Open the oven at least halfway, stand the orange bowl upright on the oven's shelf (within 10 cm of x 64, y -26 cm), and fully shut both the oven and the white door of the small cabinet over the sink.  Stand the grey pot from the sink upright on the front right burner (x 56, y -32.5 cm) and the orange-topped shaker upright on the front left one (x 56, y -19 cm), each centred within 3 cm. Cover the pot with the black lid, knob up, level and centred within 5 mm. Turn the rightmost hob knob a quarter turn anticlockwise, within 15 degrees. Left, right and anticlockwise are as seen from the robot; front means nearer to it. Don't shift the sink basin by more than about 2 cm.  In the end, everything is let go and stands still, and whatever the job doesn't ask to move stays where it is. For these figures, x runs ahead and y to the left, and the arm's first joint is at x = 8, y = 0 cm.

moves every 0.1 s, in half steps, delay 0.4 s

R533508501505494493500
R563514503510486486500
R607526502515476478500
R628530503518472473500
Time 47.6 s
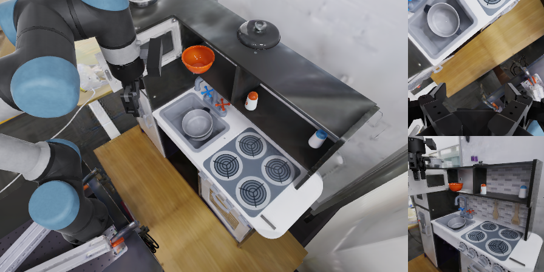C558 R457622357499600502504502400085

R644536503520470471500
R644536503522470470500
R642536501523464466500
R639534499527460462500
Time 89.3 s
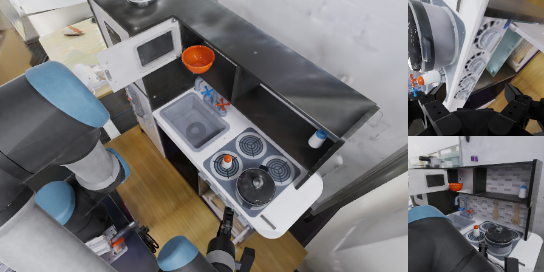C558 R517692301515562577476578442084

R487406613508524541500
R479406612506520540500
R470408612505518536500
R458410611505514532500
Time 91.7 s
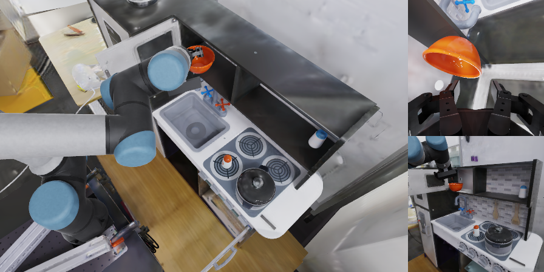C558 R483624407502555583404524486047

R490510516500524500500
R487518524500528500492
R490520526500524500495
R496526529500514500495
R502530528500508500500
R504532528
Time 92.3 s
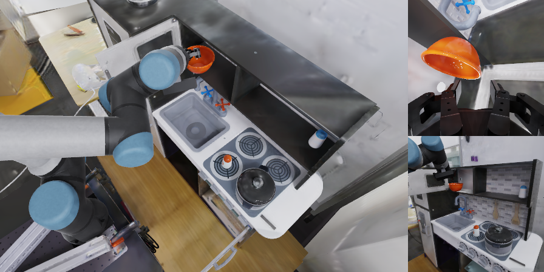C558 R482625408510555583403524495043

R504530526
R502520516
R501510506
hold
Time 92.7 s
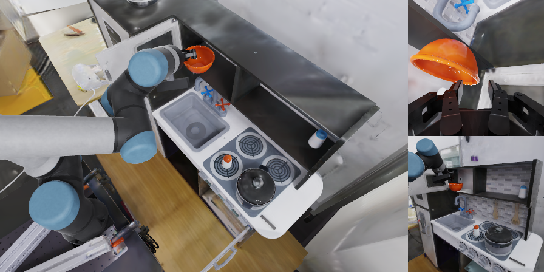C558 R481629413517555582403525504038

hold
R500502500500500500462
R500502500500500500462
R500500500500500500463
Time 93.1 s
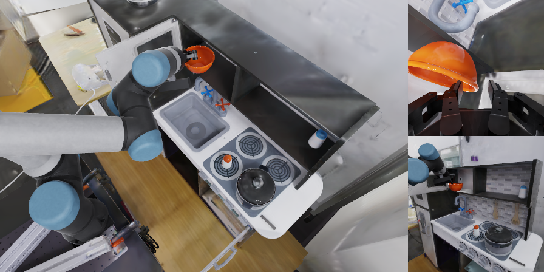C558 R482632416517555582403525504038

R500500500500500500479
R500500500500500500491
R500500500500500500491
R500500500500500500491
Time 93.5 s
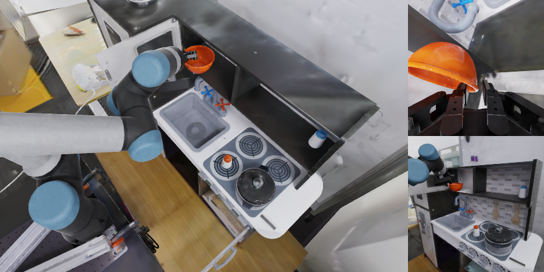C558 R482632416517555582403525504015

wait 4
R493490493
R484482488
R463484469
R447492455
R437498443
R437496443
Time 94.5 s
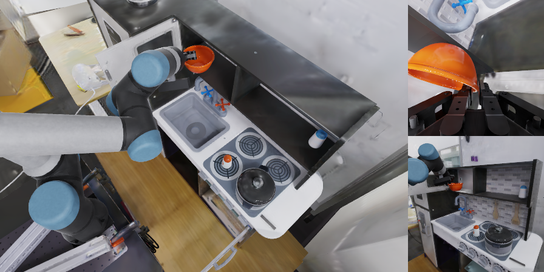C558 R481631415517555581403524504009

R451498455
R463496467
R483498484
R493498493
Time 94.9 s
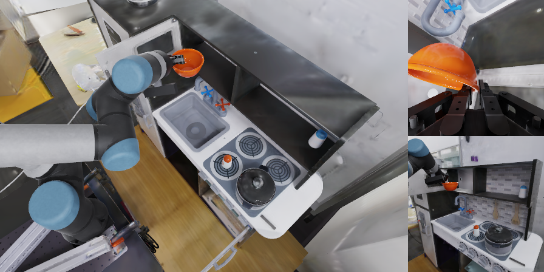C558 R472630408517555581403524504009

hold
hold
R506528489500492502491
R513554478500484502491
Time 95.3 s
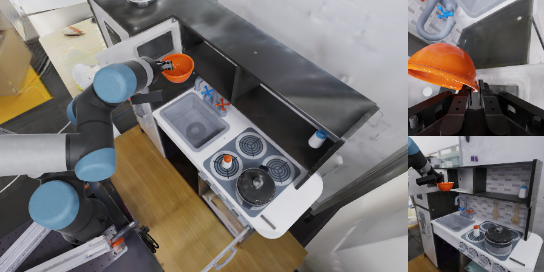C558 R465630402517555581403524504009

R523592462502474502491
R526608456502470502491
R528620441502470502491
R528616431502472502491
R522596408502482502491
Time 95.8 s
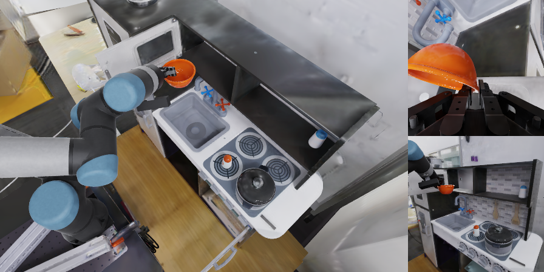C558 R467636400511555582403524497009

R518578390502490502491
R511548371500504500491
R506536366500508500491
R503524362500512500491
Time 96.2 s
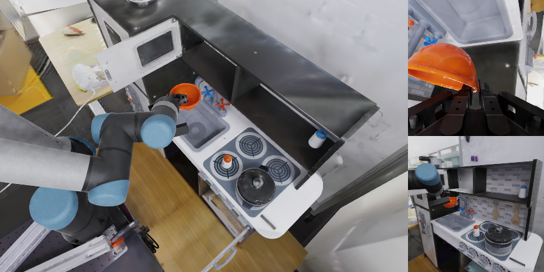C558 R471657389495554584405522480009

R503524362500512500491
R503524360500514498491
R503524360500514498491
R504536364500512498491
